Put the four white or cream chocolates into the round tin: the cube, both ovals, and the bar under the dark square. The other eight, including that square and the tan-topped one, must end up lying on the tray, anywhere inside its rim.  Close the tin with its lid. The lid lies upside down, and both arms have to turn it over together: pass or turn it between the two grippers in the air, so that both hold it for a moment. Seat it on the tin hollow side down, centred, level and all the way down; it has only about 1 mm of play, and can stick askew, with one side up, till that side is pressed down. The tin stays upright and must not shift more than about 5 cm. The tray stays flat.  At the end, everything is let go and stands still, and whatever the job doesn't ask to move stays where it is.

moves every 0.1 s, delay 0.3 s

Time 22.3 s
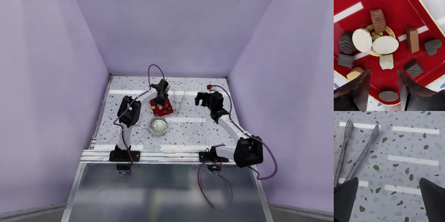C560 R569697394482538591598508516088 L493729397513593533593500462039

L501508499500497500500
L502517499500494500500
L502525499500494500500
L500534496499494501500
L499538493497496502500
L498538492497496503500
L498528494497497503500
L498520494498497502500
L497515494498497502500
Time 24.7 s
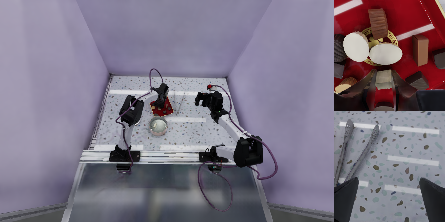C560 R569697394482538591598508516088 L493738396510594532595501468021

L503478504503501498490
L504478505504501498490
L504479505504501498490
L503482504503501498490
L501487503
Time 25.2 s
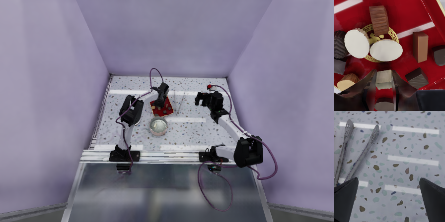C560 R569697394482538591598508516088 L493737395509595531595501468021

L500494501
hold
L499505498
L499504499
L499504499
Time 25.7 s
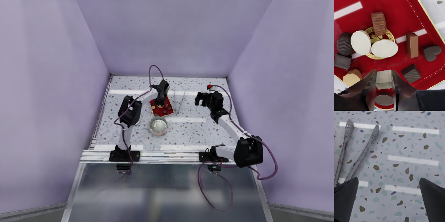C560 R569697394482538591598508516088 L494731397511593534595500468021

L499504499
L499504499
L500504499
L500504499
L500504499
L499504499
L500497491498500501490
L501490483496501502490
L501477465493501503490
L503464449491501503490
L505456433491501502490
L504455423492499502490
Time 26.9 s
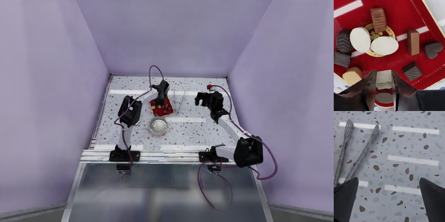C560 R569697394482538591598508516088 L493731394510595530594501467021

L501471415493498502490
L498487412493496503490
L497506424494495503490
L497516441497494502490
L496530468499493502490
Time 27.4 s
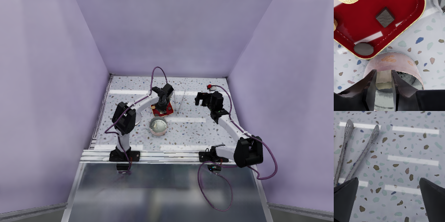C560 R569697394482538591598508516088 L497717371511596524592500461021

L498540487501492501490
L501544502503493499490
L504547507504494498490
L504542508503495499490
L504536508503496500490
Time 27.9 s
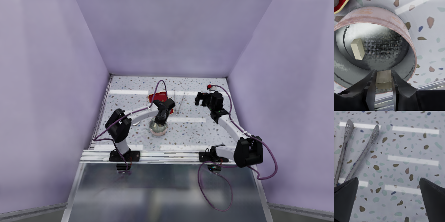C560 R569697394482538591598508516088 L496725350507598518592500461021

L504523507503496500490
L503513506503496500490
L500509505502496500490
L498509503501496501490
L497509501500496502514
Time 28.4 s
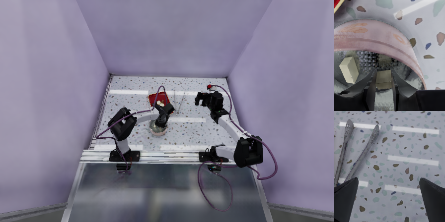C560 R569697394482538591598508516088 L497736351509598520593499462021

L497508500500497502509
L496497500499497502507
L496486500499498502500
L498465500
L499446500
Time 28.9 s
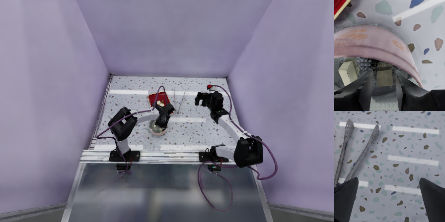C560 R569697394482538591598508516088 L497737352509597522593499464031

L500437511
L497437517
L490456535
L483474552499502502500
L482493563499514502500
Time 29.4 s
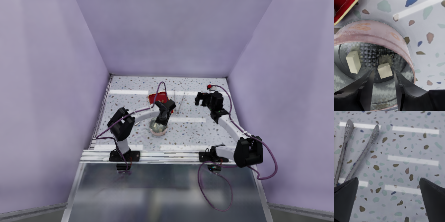C560 R569697394482538591598508516088 L499727353508597521594500465030

L484506565498526501500
L489508555498539499506
L496504549500547496506
L500501542501552494509
L502502537502555493500
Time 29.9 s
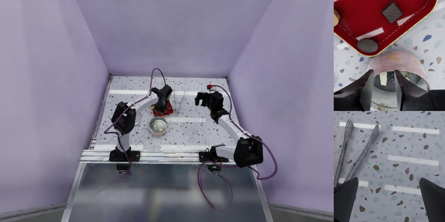C560 R569697394482538591598508516088 L493721375508597523592502460030

L502503534502556492507
L501504532501556492500
L501504531501555492506
L501504530501555492500
L501504526500553492506
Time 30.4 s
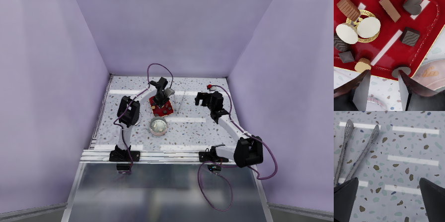C560 R569697394482538591598508516088 L491725392521596515558500419041

L500503522499551492500
L500501513498543492500
L500500505497535493500
L500497495496524494500
L502494492496515495500
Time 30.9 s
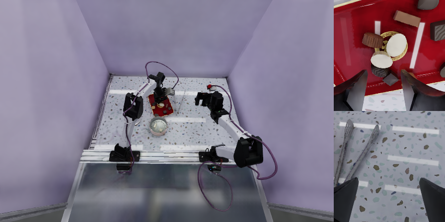C560 R569697394482538591598508516088 L491729407531595503506501400049

L502493490496509495500
L503493492496506495500
L503493494497504494500
L504493495497503494500
L503495496497502495500
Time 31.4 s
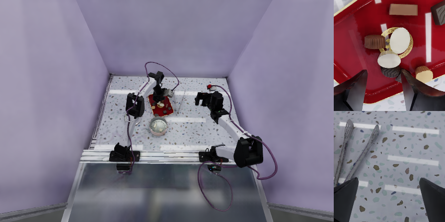C560 R569697394482538591598508516088 L490730408531595495483500401049

L501495498498501497500
L501497499
L500501498
L500504498
L499504499
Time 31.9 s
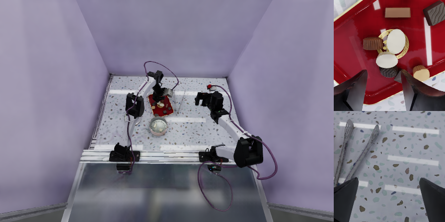C560 R569697394482538591598508516088 L491728408535593492480499402049

L499504499
L499503499
L499503500
L499503500
L499503500
L499502500
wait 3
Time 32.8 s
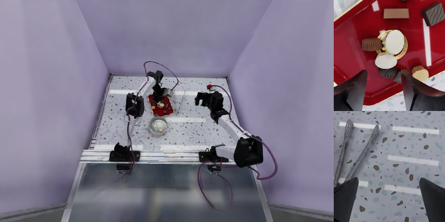C560 R569697394482538591598508516088 L491729407536593491480498402049

hold
L501509500
L501518499
L501524499
L502520503503500499500
L504513507505500498500
L505509508506500498500
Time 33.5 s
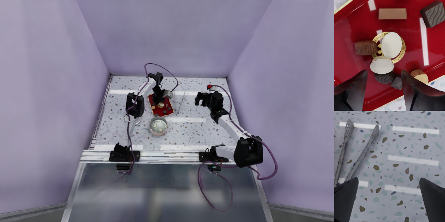C560 R569697394482538591598508516088 L490734405534593488480495402049

L505505508505500498500
L505505509505500498500
L505504508504500499500
L505505508504500499500
L505504508504500499500
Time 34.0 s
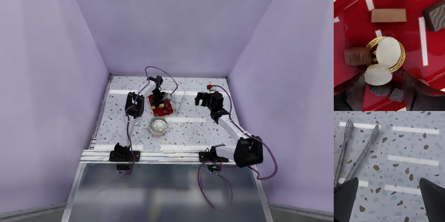C560 R569697394482538591598508516088 L490739404534593488480495402049

L505504508504500499500
L505504508504500499483
L505503508504500499483
L504502507503500499465
L503501502501500499475
L502491502501500499475
L502482501501500499476
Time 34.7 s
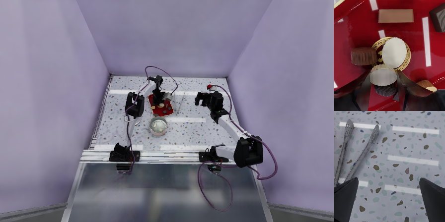C560 R569697394482538591598508516088 L490739406535593490480497402035

L502476501
L502470501
L502472501
L501478498
L500486495
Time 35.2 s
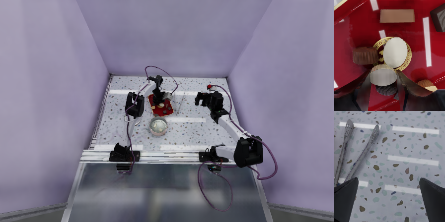C560 R569697394482538591598508516088 L491738407535593491480498402035

L500488495
L501488496
L501488497
L501489498
L501492498
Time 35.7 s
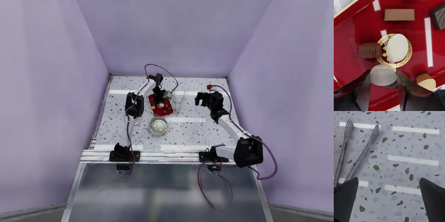C560 R569697394482538591598508516088 L491735407536593492480499402035

L501495498
L501497498
L501498500
L501498501
L501498501
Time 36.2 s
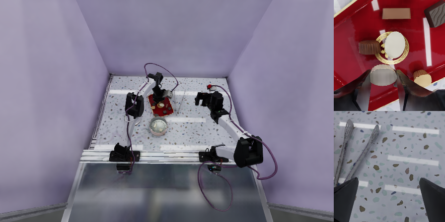C560 R569697394482538591598508516088 L491732407535593491480498402035

L501498501
L502498501
L501498501
L501498501
L501498501
L501498501
L501498501
L501495494500491502490
L501492486499483504490
L499488476497470506490
L499481470498461509490
L498476471499454511490
L497476472500450512490
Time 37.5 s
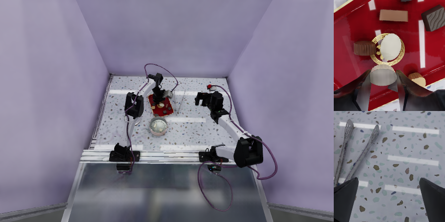C560 R569697394482538591598508516088 L491733402535593490492493401035

L495480473499448513490
L492485470498447514490
L491487467497446514490
L490487463497446515490
L490485453498447515490
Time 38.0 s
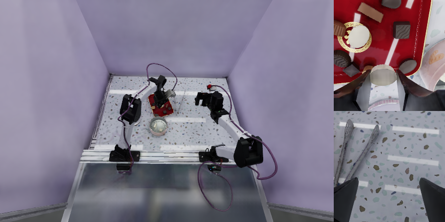C560 R569697394482538591598508516088 L492724390527596500538490408035

L489484444497448515490
L488488429498458513490
L488491422499467511490
L487502427501479509490
L489509439503486507490
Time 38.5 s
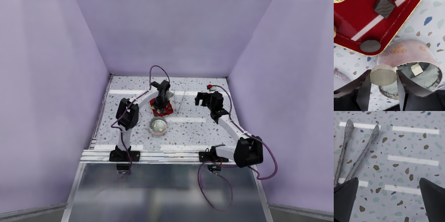C560 R569697394482538591598508516088 L492719372512599505583493445035

L491528466504491505490
L493543487504493504490
L495553503505495504490
L497555510506496503490
L498549512506498503490
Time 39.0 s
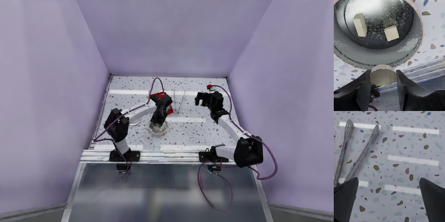C560 R569697394482538591598508516088 L491719344505600502592496462035

L498543512505499503490
L497529511505499504490
L495519510505499504490
L494514508504499504490
L492514506504499505490
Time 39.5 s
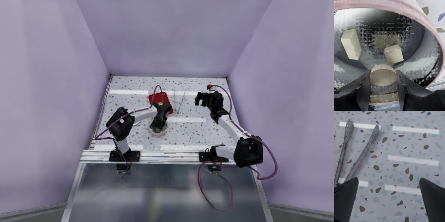C560 R569697394482538591598508516088 L491734344506600503593496465035

L490513505503499506514
L490513504503500506509
L491502504502500506508
L493489502502500504500
L495468501
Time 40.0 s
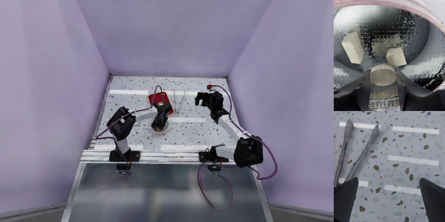C560 R569697394482538591598508516088 L492736345506600505594496465040

L496450501
L499439508
L500436513
L498453529
L495471544
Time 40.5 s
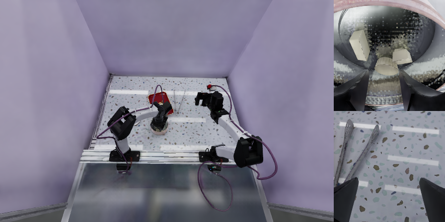C560 R569697394482538591598508516088 L490732346502600506594500465044

L495489560499500503500
L497503567500501503500
L499509568504501501500
L501509571510500499500
L503510571514499497506
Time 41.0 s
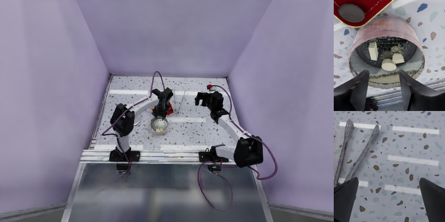C560 R569697394482538591598508516088 L494719363505599510595499469044

L505512574518497496506
L506510568518497496507
L506508562518497496500
L506502550515499496500
L505497541513500496500
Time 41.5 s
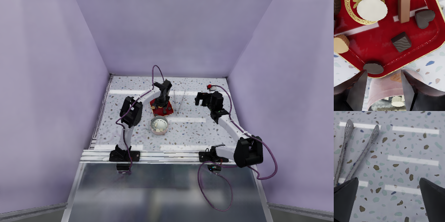C560 R569697394482538591598508516088 L495727387505598519597500474049

L504493530510501497500
L502491522508501498500
L500490517506501499500
L499490514505501500500
L499491513504501500500
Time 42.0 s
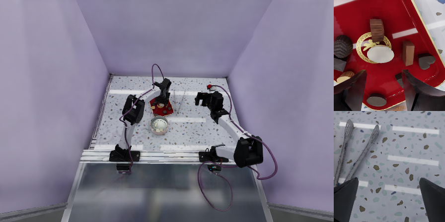C560 R569697394482538591598508516088 L497731399507595530597500477051

L499491512504501500500
L499493510503501500500
L497496506
L498499502
hold
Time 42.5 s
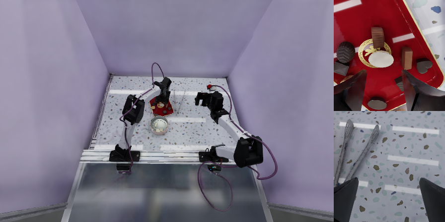C560 R569697394482538591598508516088 L497729402508594534597500477051

hold
hold
hold
hold
hold
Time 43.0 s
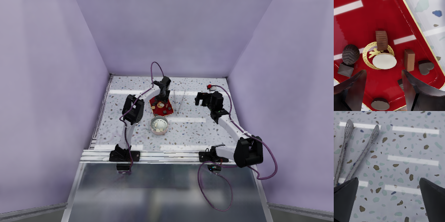C560 R569697394482538591598508516088 L496729403508593535597501476051

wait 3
L501506499500506500500
L500511500500513500500
L500518500499518500500
L499523498498521500500
L499526499498516499500
L500527498498511498500
L501525498498506498500
L502521498499504498500
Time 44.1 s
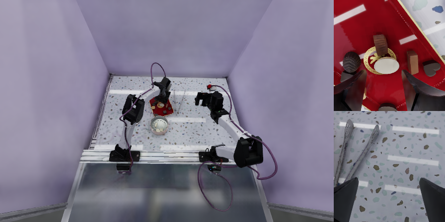C560 R569697394482538591598508516088 L496732404511593535593503463051

L502515498499502498500
L499514497
L498512497
L497511497
L496510496
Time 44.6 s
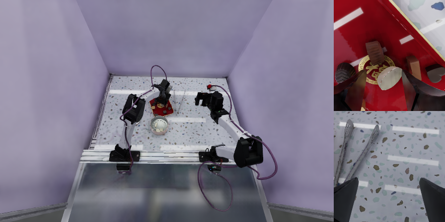C560 R569697394482538591598508516088 L497738404516593534590500457051

L496508496
L497505496498501501484
L498502497499501500484
L498502497499500501462
L498501497499500501471
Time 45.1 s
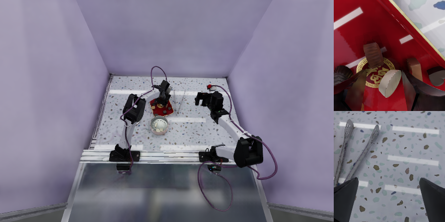C560 R569697394482538591598508516088 L497739404516593533590500457050

L498491497499500501472
L498482497499500501472
L498476497
L498470497
L500470501
L501473503
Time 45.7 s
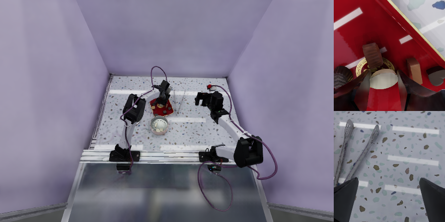C560 R569697394482538591598508516088 L497739403515594531590500456038

L501477503
L501478503
L502478504503499498490
L503478505503499498490
L503479505504499498490
